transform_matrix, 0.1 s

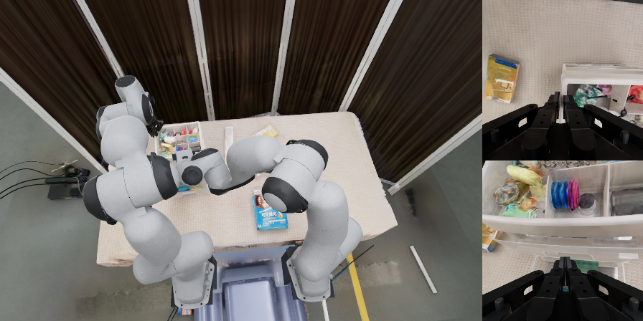R 411 283 156, 51 30 -81, 24 -95 -20, 1. L 556 405 241, 2 1 -100, 13 -99 -1, 5. Camera -147 25 1226, 48 -1 -88, -5 -100 -2
right matrix: 0.827 0.239 0.509 0.411 0.089 -0.950 0.300 0.283 0.555 -0.203 -0.807 0.156; gripper: 0.001
left matrix: 0.992 0.125 0.019 0.556 0.125 -0.992 0.010 0.405 0.020 -0.008 -1.000 0.241; gripper: 0.005

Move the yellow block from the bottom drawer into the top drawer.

right matrix: 0.827 0.241 0.508 0.419 0.089 -0.948 0.306 0.305 0.555 -0.208 -0.805 0.151; gripper: 0.000
left matrix: 0.992 0.129 0.004 0.554 0.129 -0.992 -0.001 0.398 0.004 0.001 -1.000 0.234; gripper: 0.000
